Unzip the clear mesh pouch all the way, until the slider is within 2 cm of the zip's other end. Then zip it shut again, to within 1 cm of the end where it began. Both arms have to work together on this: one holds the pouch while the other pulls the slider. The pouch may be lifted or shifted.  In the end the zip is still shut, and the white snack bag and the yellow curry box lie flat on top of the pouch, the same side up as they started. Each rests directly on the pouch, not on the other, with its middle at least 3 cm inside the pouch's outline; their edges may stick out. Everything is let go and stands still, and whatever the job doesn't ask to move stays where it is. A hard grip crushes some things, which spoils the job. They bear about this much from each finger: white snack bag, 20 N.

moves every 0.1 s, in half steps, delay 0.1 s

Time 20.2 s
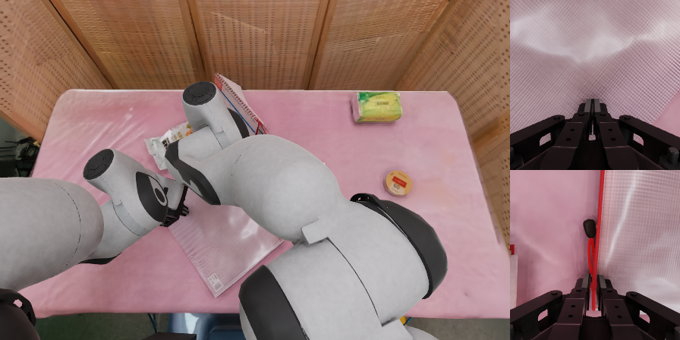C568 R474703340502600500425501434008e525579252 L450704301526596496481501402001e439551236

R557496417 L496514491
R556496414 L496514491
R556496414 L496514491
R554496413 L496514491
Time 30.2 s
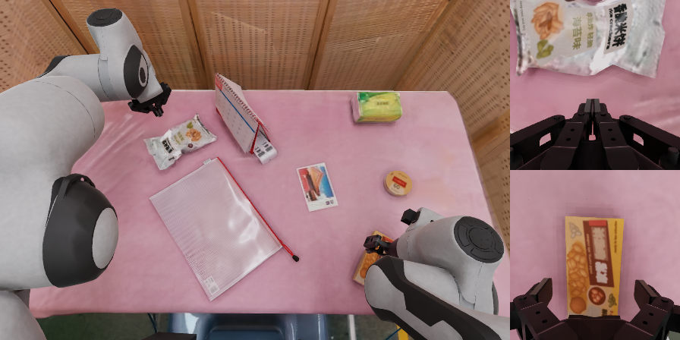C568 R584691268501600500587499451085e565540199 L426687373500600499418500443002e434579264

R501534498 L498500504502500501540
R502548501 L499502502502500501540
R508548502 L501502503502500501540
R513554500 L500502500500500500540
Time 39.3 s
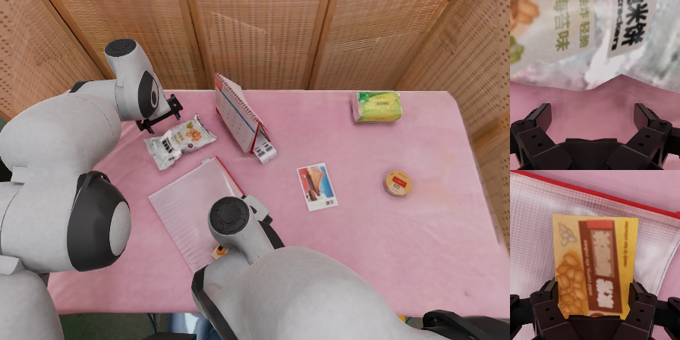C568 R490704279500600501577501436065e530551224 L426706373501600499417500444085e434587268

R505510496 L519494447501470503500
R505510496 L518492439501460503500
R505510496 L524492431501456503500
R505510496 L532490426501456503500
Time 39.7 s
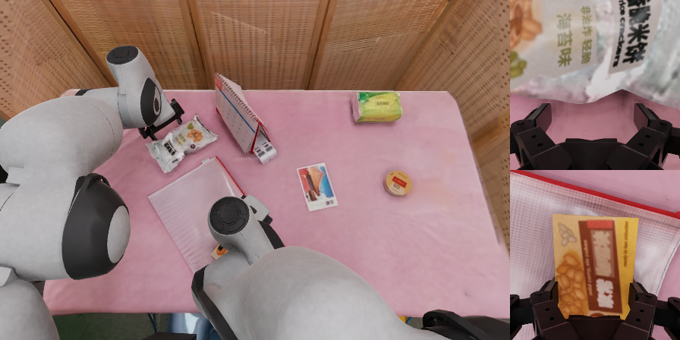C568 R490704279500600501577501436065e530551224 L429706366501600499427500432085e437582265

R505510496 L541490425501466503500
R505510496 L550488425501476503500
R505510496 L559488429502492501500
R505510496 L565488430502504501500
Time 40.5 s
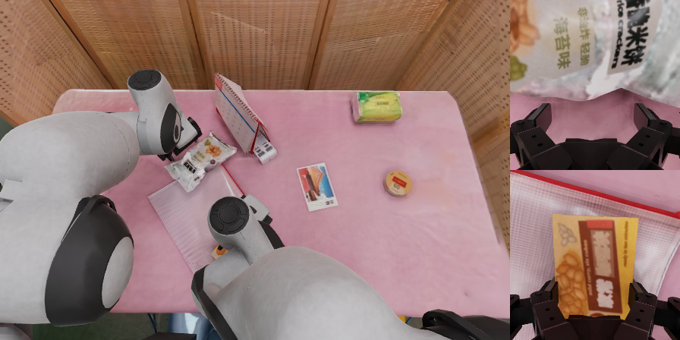C568 R490704279500600501577501436064e530551224 L445705350501600499429500430085e443571257

R505510496 L556490436503542504500
R505510496 L547490441503536504500
R505510496 L536490449504528502500
R505510496 L526490455504522502500
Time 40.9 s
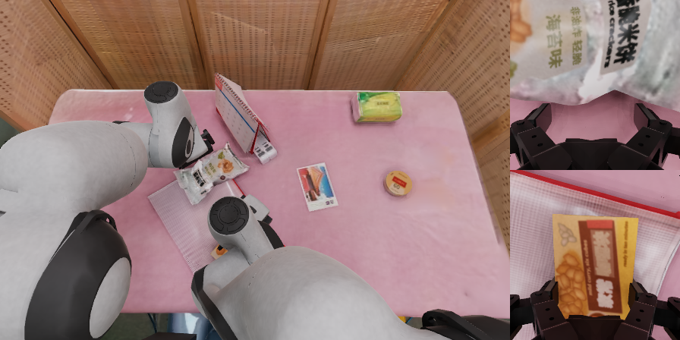C568 R490704280499600501577501436064e530551224 L454705341501600498417500444085e445567254

R505510494 L519490463504516502500
R505510494 L514490469503514504500
R505510494 L512492472503512504500
R507510495 L510492480503510504500
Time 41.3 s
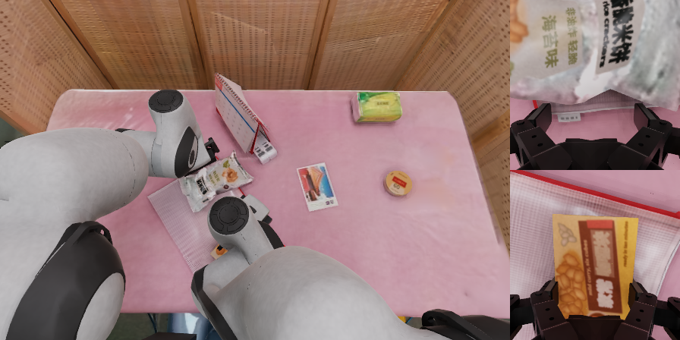C568 R490704280499600501577501436064e530551224 L457705336501600498413500450085e445564251

R507510495 L510494480504506502500
R507510495 L509494482504506502500
R507510495 L510494480504504502500
R507510495 L507494486
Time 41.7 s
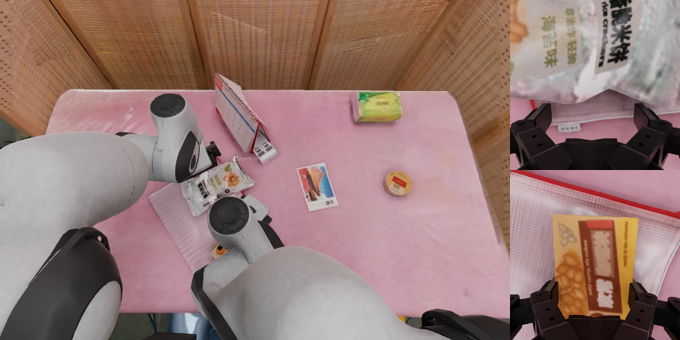C568 R490704280499600501577501436064e530551224 L458704333501600498412500452085e446563250

R507510495 L507494490
R507510495 L505494494
R507510495 L505494496
R507510495 L505496498
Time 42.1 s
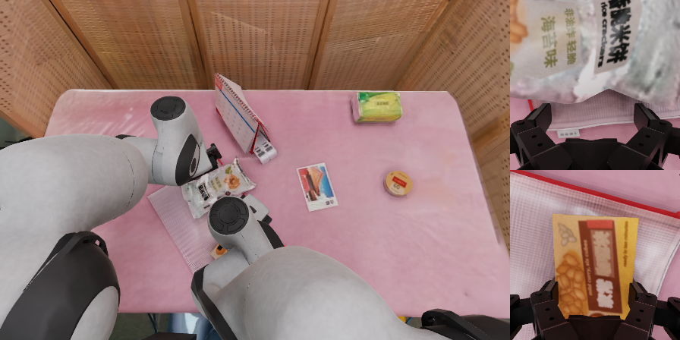C568 R490704280499600501577501436064e530551224 L458704332501600498412500452085e446562249

R507510495 L505496498
R507510495 L505496498
R507510495 L504496500
R508510493 L504496500
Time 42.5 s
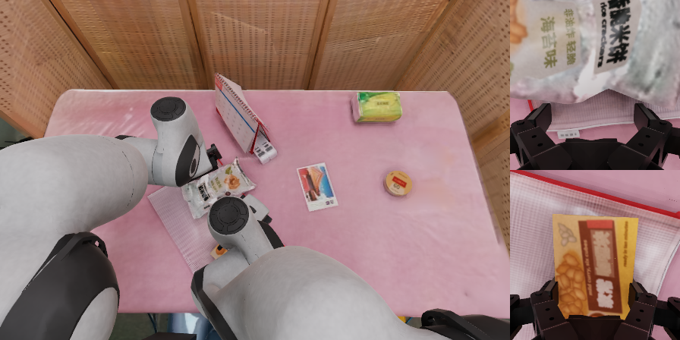C568 R490704280499600501577501436064e530551224 L459704332501600499412500453085e446562249

R508510493 L503496499
R508510493
R508510493
R508510493
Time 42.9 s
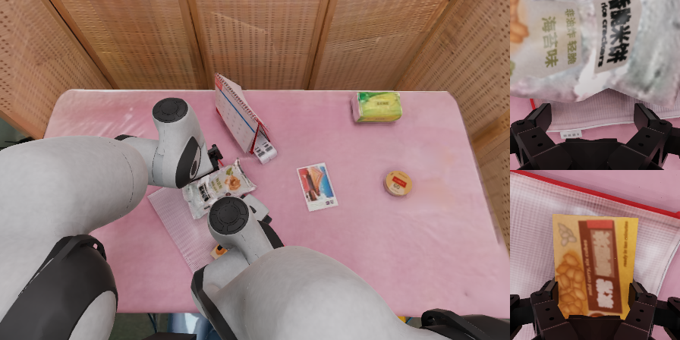C568 R490704280499600501577501436064e530551224 L459704332500600500411500454085e446562248

R508510493
R508510493
R508510493
R508510493498500499521 L498500504
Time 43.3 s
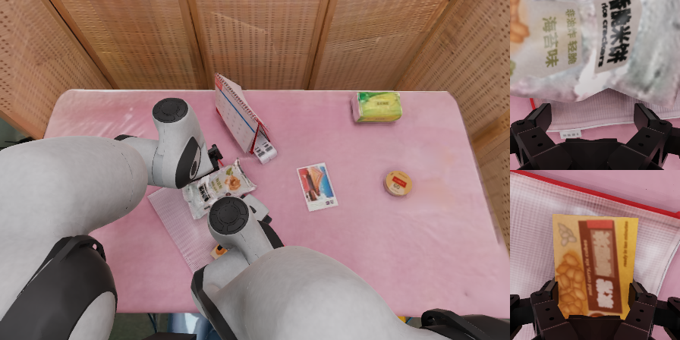C568 R490704280499600501577501436064e530551224 L459703332500600500412500453085e446561248

R508508493498500499521 L496500507
R508508493498500499521 L494488511
R507502495498500499515 L493476514
R506484501500500500506 L490452520
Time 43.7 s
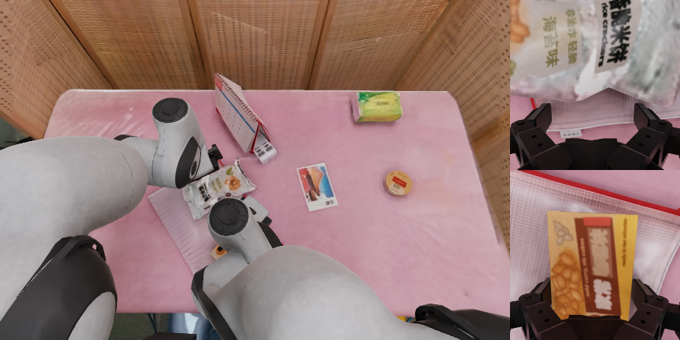C568 R490706278500600500577500436085e529552225 L459703332500600500412501453085e445561247

R504468505 L487430520
R503444504 L485402519
R504424502 L485380515
R506390497 L486362511495500502500
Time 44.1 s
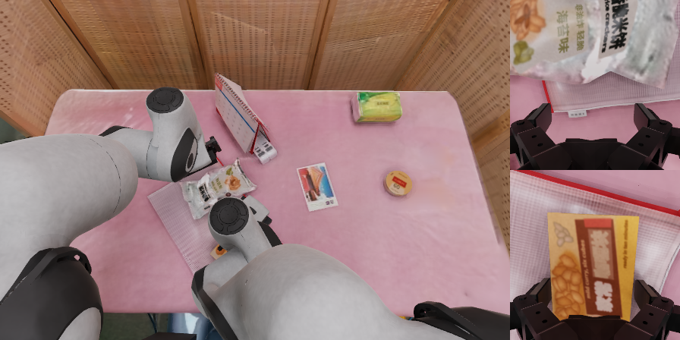C568 R490705279499600500577501436085e530552224 L459694335501600502412502453085e444558244

R510364494 L488354505495500502500
R511342492 L488368501495500502500
R514328489 L490384497493500501500
R518332487 L491412495493500501500
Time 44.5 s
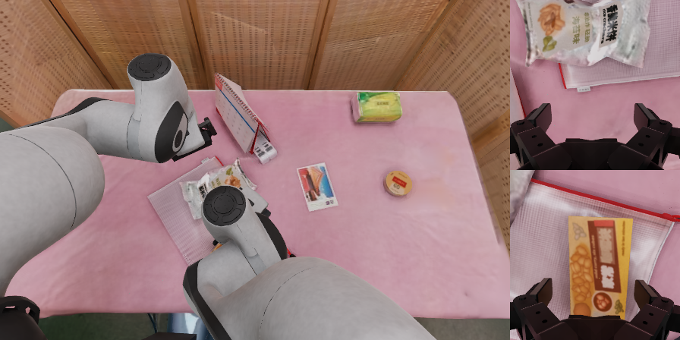C568 R488691281499600500576501436085e536546216 L458674337500600503411502454085e441551235

R522342484 L490436497493500501500
R522368484 L492464498493500501500
R523392485 L492484498493500501500
R523424485 L492494498493500501500
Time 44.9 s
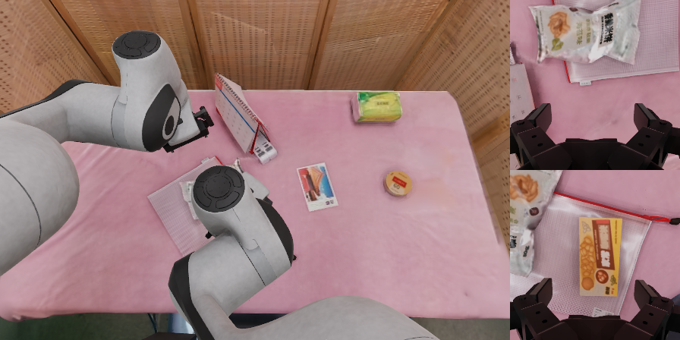C568 R488670281497600500576502436085e546541203 L458664336501600503411502454085e439548230

R523446487501498494500 L492498498493500501500
R523464487499498493500 L494498499493500501500
R522474489499498493500 L493498501495500502500
R522478491501500494500 L495498502
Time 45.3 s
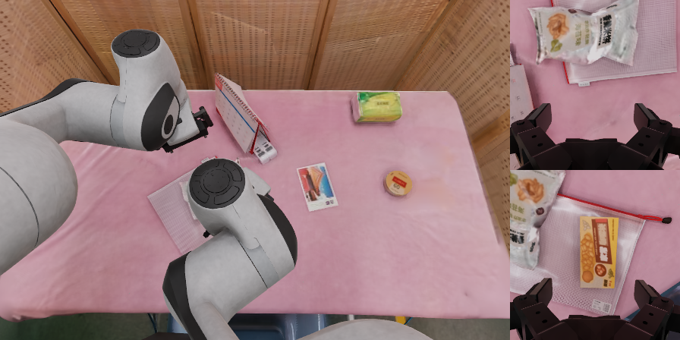C568 R488665280497600500577502436085e549540199 L457664336500600501412501453085e439548230

R522480491501500494500 L495498504
R522480491501498494500 L498500504
R522480491501498494500 L500502504
R517480493 L500504504
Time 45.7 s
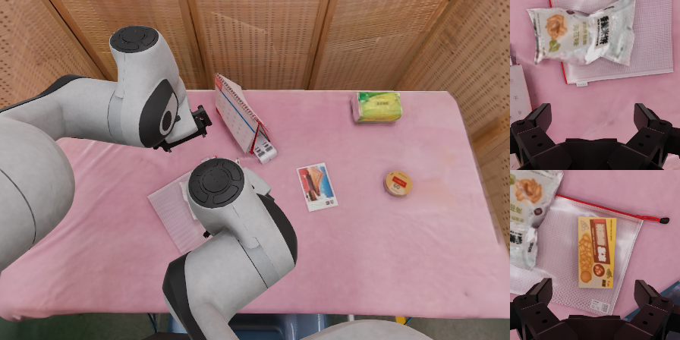C568 R489665280499600500577501436085e549540199 L457663336500600500412500453085e439548230

R513484493 L501506503
R507490495 L501504503
R505498496
R505504496
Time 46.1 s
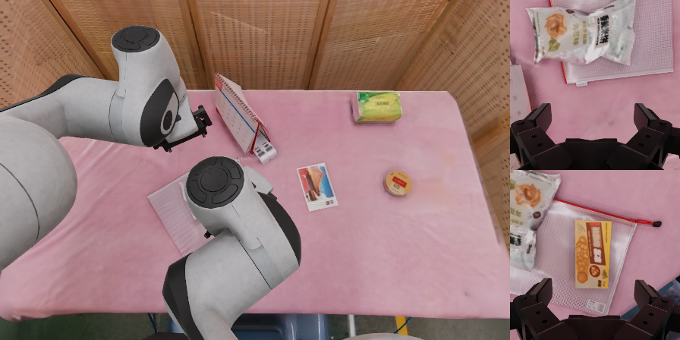C568 R490662279500600500577500436085e551540197 L457664336500600500412500453085e439548231

R503508495
R502506496
hold
hold
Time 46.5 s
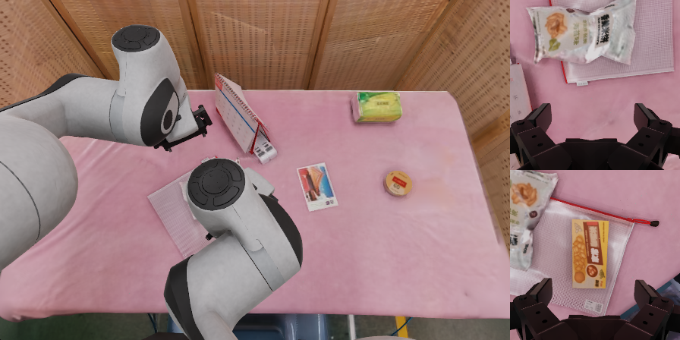C568 R491663279501600500577499436085e551540197 L457664336500600500412500453085e439548231

R496500503
R496500503
R496500503
R496500503
R498500504
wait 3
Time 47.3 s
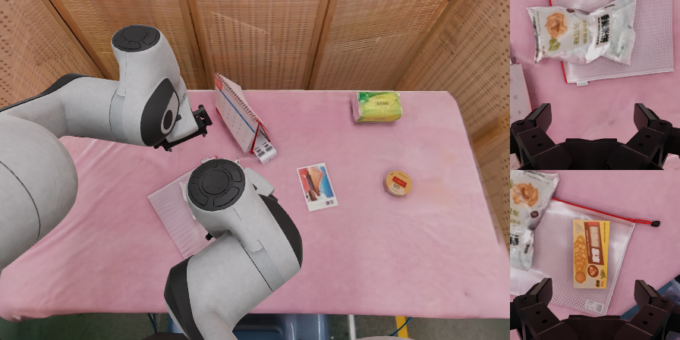C568 R491663279500600500577500436085e551540197 L457664336500600500412500453085e439548231

hold
hold
hold
hold
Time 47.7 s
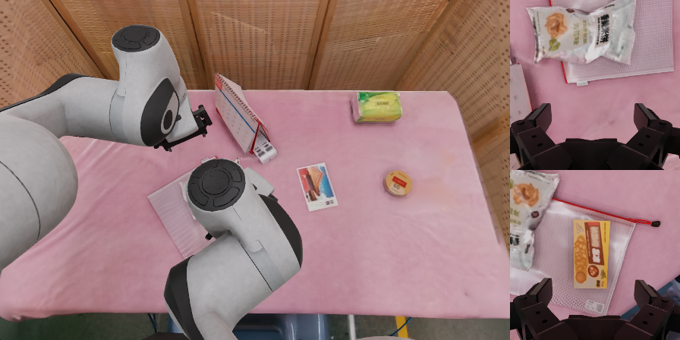C568 R491663279500600500577500436085e551540197 L457664336500600500411500453085e439548231

hold
hold
hold
hold
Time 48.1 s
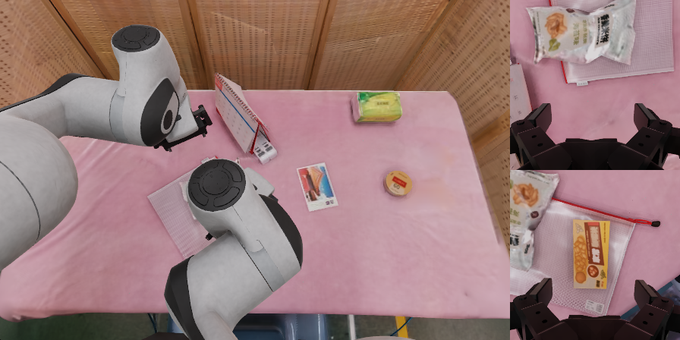C568 R491663279500600500577500436085e551540197 L457664336500600500411500454085e439548231

hold
hold
hold
hold
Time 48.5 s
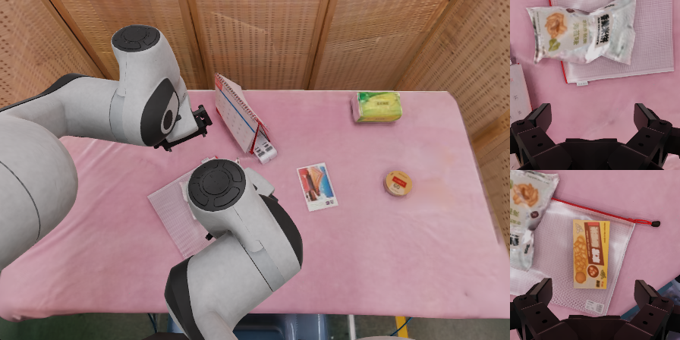C568 R491663279500600500577500436085e551540197 L457664336500600500411500454085e439548231

done
